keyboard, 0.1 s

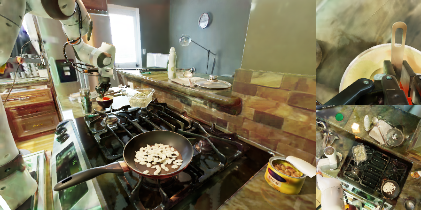R -381 303 994, -28 95 11, 34 0 94, 13. Camera 373, 0 35 94, 100 1 0

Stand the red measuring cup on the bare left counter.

> d1 r11 x13
